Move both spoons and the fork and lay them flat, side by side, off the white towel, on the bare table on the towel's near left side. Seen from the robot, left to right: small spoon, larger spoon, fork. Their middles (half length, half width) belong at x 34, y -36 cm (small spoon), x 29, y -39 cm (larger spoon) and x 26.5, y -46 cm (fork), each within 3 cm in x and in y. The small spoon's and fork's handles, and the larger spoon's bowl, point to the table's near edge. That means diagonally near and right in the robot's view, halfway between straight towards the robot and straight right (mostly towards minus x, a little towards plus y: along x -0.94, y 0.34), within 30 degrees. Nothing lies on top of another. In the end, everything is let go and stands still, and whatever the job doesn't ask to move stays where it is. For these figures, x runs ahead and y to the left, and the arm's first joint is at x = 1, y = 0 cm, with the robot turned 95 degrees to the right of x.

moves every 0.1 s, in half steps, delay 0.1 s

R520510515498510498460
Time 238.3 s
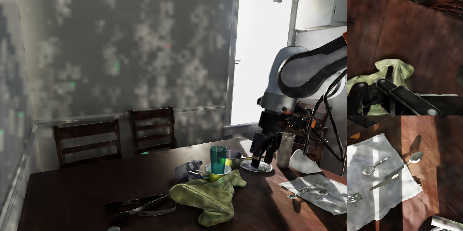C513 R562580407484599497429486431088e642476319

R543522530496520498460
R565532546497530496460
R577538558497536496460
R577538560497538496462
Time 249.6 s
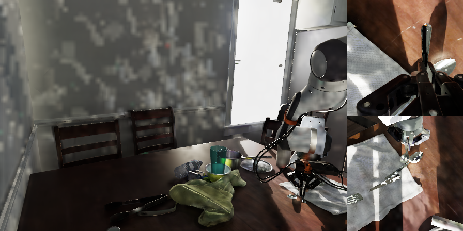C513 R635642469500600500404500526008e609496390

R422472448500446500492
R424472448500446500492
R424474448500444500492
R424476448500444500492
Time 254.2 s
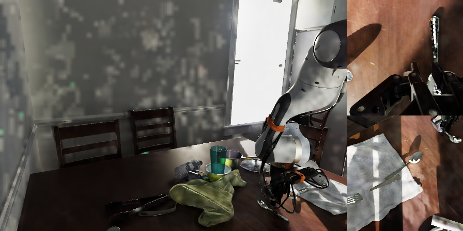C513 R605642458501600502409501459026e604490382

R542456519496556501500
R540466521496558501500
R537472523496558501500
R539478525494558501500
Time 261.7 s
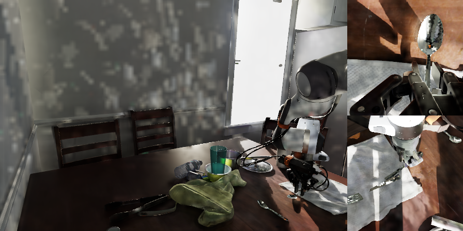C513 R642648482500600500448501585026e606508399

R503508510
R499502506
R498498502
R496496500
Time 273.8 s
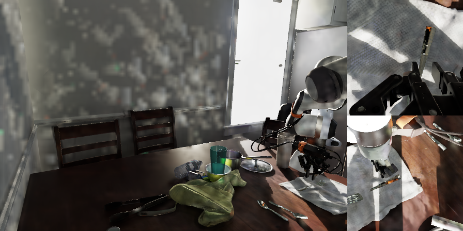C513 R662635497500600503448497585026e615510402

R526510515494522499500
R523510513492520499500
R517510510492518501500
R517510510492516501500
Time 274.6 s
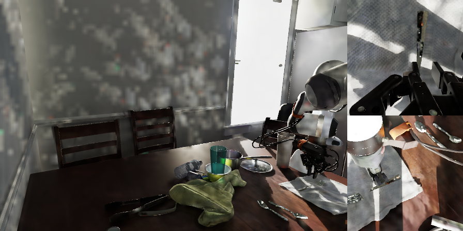C513 R666635500500600503458497591026e617514405

R506508497492506499500
R506508497492506499500
R509508495494506499500
R508508497494504499500
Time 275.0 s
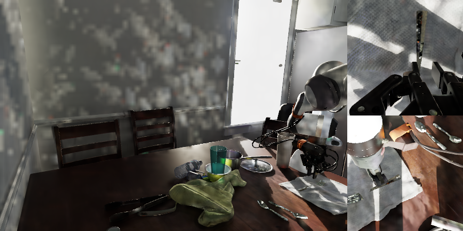C513 R666636500500600502460498592026e617515405

R506506497
R504502499
hold
hold
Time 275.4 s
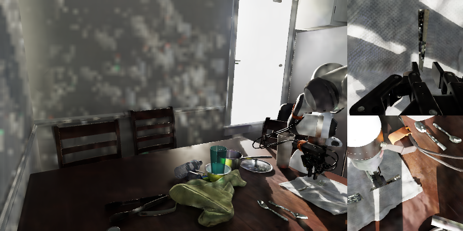C513 R667637500500600500461500592026e617516406

hold
hold
hold
hold
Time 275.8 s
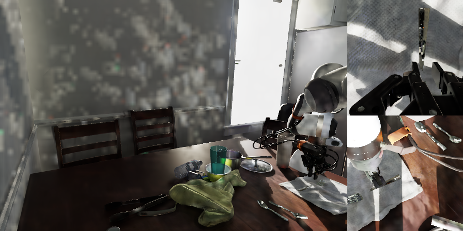C513 R667636500500600500461500592026e617516406

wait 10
R496518501
R495534505500502500500
R497536506
R503546506
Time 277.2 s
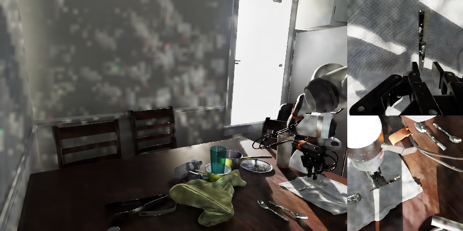C513 R666638500499600499461501592026e617517406

R507548509
R510548513
R510538517
R512536520506500499500
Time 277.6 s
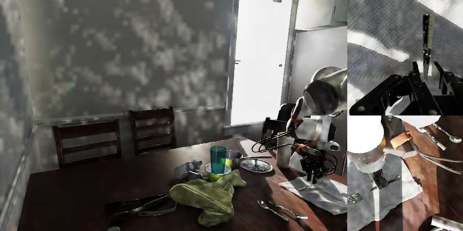C513 R666642498499600497461502592026e618519407

R509534521506500499500
R509532521506502499500
R509532521506500499500
R509532521506500497500
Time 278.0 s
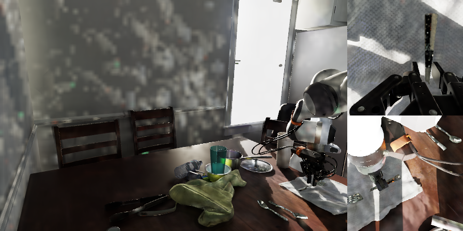C513 R666645498499600497461502592026e618520408

R507530523506500497500
R507530521506500499500
R507526521506502499500
R507524521506502499500
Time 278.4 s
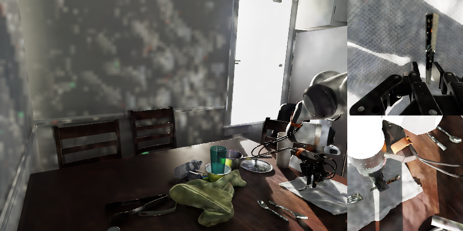C513 R666647498499600497461503592026e618521408

R507520521506502499500
R507520521506502499500
R507518521506500499500
R507518521506500499500
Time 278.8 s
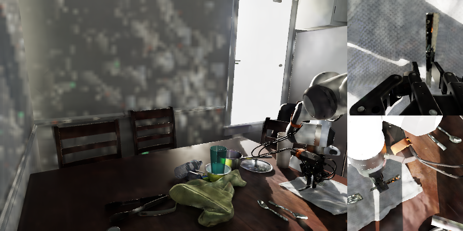C513 R666647499499600497462502592026e618522409

R506516517
R504514513
R503508506
R501500504
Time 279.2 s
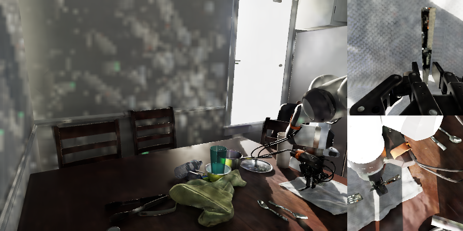C513 R667650501500600499462501593026e619524409

hold
hold
R500498496
R499498496
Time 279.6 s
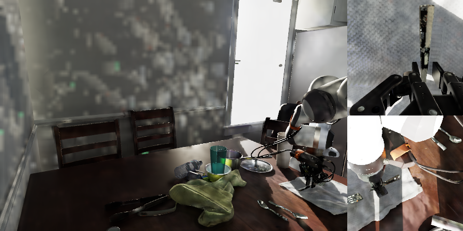C513 R667649501500600500462500592026e619525410

R499498496
R499498496
R499498496
R499498496
R499498496
R499498496
R499498496
R499498496
R499498496
R499498496
R499498496
R498498498
R498498498
R498498498
R498498498500500500474
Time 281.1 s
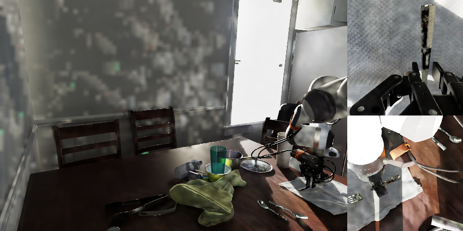C513 R667650501500600500461500592026e619525409

R498496498500500500474
R498496500500500500477
R498498500500500500487
R498498500500500500489
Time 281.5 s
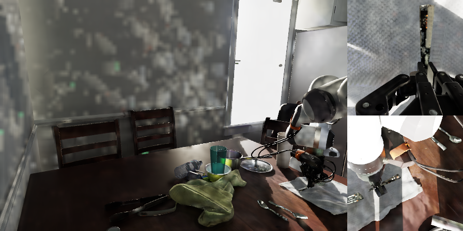C513 R667649501500600500461500592010e619524409

R498500500500500500489
R498500500500500500489
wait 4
R498474498500498500490
R497446496500496500490
R486440484500480500490
R476444467498464500490
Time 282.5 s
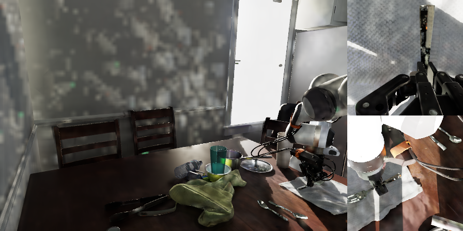C513 R666645502499600501459499591010e618521408

R470456452496452498490
R467468443496446498490
R465478445499444496490
R466482447500444496490
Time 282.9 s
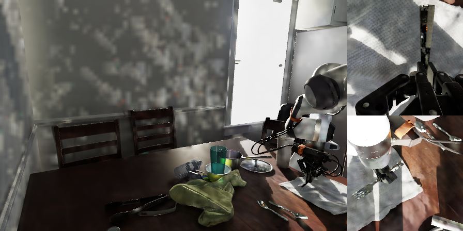C513 R660640496498600500438499578010e616513404

R468486450500444496490
R470486452500444496490
R471488454502444496490
R471490456502444496490
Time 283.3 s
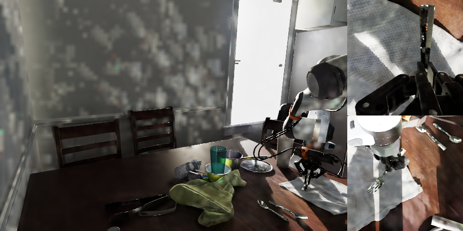C513 R654638489498600499418499558010e615507400

R471492456502444496490
R473494456503442494490
R473494458503442494490
R473494458502444496490
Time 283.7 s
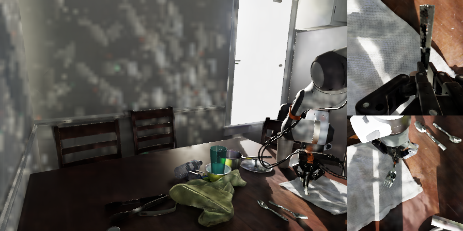C513 R647638482498600499405499532010e614501396

R473492458504444497490
R475492461504444497490
R477494461504444497490
R476496463504444497490
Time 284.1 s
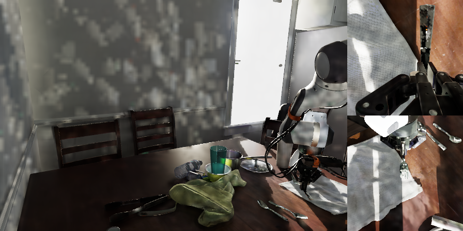C513 R641639475498600498400498503010e614497392

R478500463504444497490
R480502463504444497490
R480508465504444497490
R480510465504444497490
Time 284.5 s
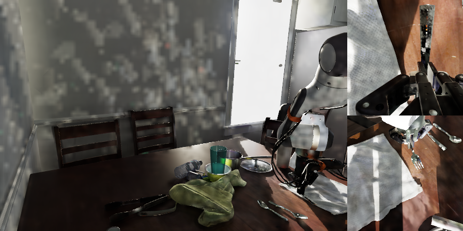C513 R635640469499600498403498475010e614494389

R482514468504446497490
R483514472504450497490
R492512481504462499490
R501514492504474499490
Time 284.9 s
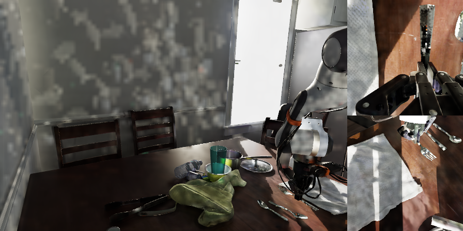C513 R629643462499600498413498451010e614492387

R510516501504484499490
R513518508504488497490
R515516512504492497490
R516520514504496497490
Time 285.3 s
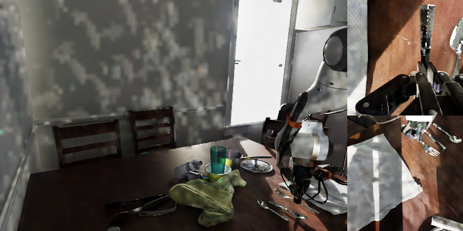C513 R628645460498600498417498444010e615492387

R516524516
R518524518
R520524521
R520524521
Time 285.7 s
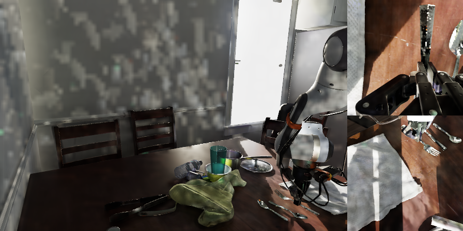C513 R628646460499600499418498443010e615493387

R519522523
R519520523
R517518522
R517516524
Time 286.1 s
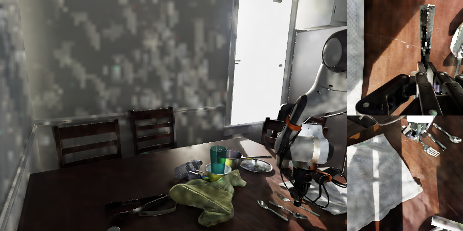C513 R628647459499600499418498443010e615493388

R517514524
R517514524
R515514522
R512510518
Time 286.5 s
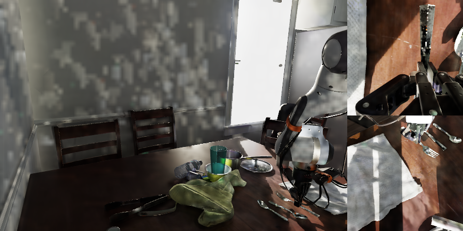C513 R629648461499600500417499444010e615494389

R506508513
R501502506
hold
R498496500
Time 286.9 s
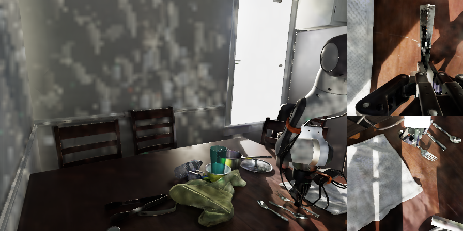C513 R630649463500600500418500443010e616495391

R498496498
R499496496
R499496496
R499496496
R499496496
R499496496
R499496496
R499496496
R499496496
R499496496
R499496496
R499496496
R499498496
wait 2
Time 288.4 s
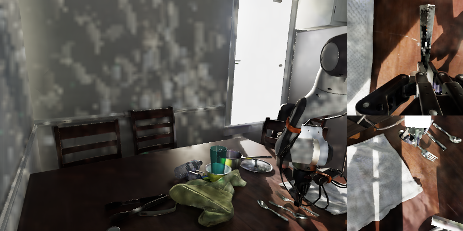C513 R630649462500600500418500443010e616495390

hold
hold
hold
R500500502498500500527
R500500502498500500527
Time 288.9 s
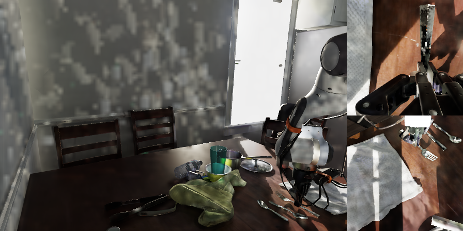C513 R630649462500600500417500443011e616495390

R502500500498500500527
R502500500500500500518
R502500500500500500509
hold
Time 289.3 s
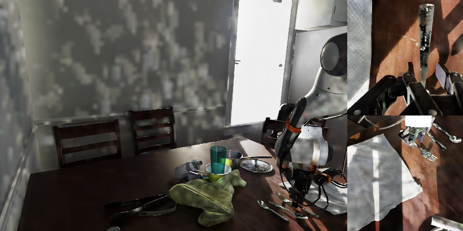C513 R630649462500600500418500443038e615495390

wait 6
R500478500
R500456502
R500418500
R498388498
R497372494
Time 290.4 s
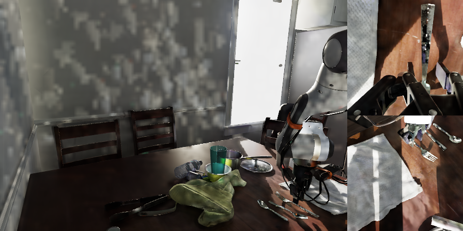C513 R631641464500600500418500443038e616491385

R495368489
R496394485
R496422483
R496460483
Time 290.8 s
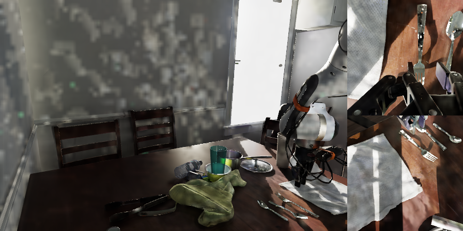C513 R631623464499600501418500443038e616484376

R498486486
R497500490
R499506494
R498504498
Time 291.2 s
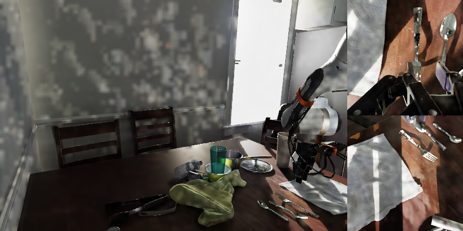C513 R630621462500600500418500443038e617482372

hold
hold
R501500504
R501500504
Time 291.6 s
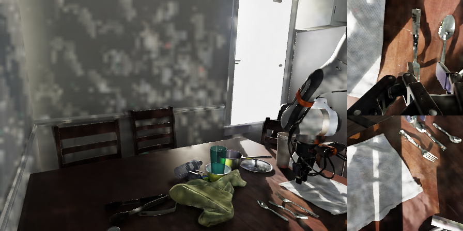C513 R630621462500600500417500444038e616482372

R501500504
R501500504
R501500504
hold
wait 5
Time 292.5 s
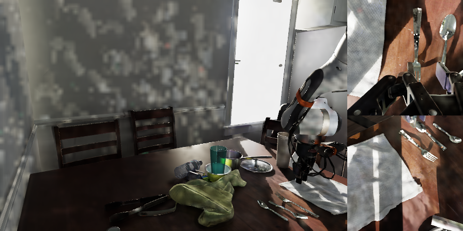C513 R630621462500600500417500444038e616482372

hold
hold
hold
hold
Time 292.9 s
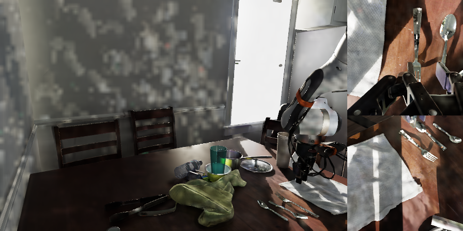C513 R630621462500600500417500444038e616482372

hold
hold
hold
hold
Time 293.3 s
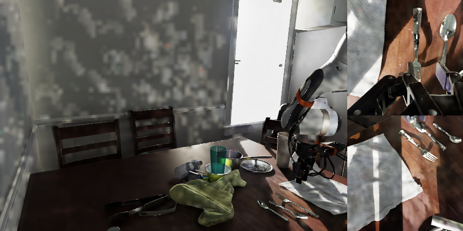C513 R630621462500600500417500444038e616482372

hold
hold
hold
hold
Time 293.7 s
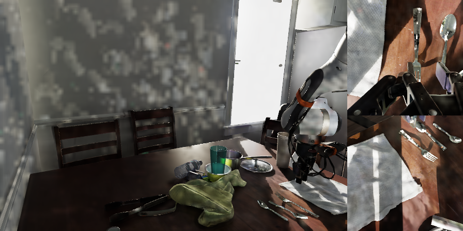C513 R630621462500600500417500444038e616482372

done
